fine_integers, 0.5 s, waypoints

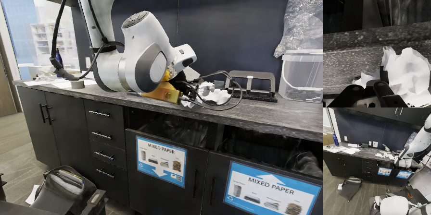R 629 -206 61, 66 -32 -68, 44 90 0, 44. Camera 34 -242 223, 92 21 -32, 23 -97 1
62909,-20564,6137,5254,22736,-2312,4361

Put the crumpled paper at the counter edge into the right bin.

49023,-25651,4922,7354,22974,-2593,474
